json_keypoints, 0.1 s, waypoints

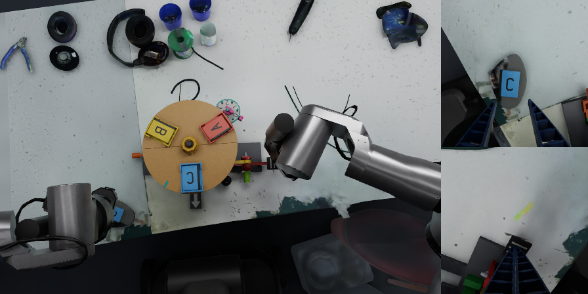R 322 -212 52, 1 1 -100, -90 -43 -1, 0. L 239 221 78, 4 16 -99, 94 -34 -2, 47. Camera 241 -57 859, 17 -2 -99, -11 -99 0
{"right": {"points": [321.6, -213.6, 172.2, 331.3, -207.6, 52.4, 313.3, -216.2, 52.1]}, "left": {"points": [234.0, 201.5, 195.9, 270.0, 209.3, 76.9, 207.1, 232.4, 78.3]}}

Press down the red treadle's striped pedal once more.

{"right": {"points": [320.3, -212.1, 154.3, 329.2, -205.8, 34.3, 310.4, -214.8, 34.3]}, "left": {"points": [240.0, 196.7, 205.8, 275.6, 205.7, 86.8, 212.1, 225.3, 87.9]}}
